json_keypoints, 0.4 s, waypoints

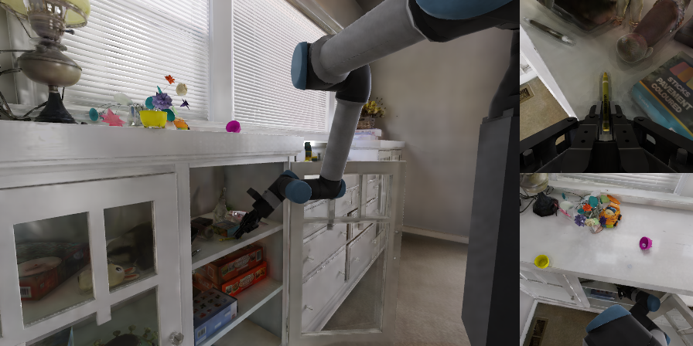R 695 -249 24, 51 51 -69, 71 -71 0, 7. Camera 188 500 352, 48 -87 -11, -87 -49 0
{"arm": {"points": [633.8, -310.7, 107.6, 685.0, -239.8, 24.4, 704.2, -258.9, 24.3]}}

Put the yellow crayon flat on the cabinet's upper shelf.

{"arm": {"points": [634.4, -311.5, 102.1, 688.6, -244.0, 18.4, 702.6, -258.3, 18.3]}}
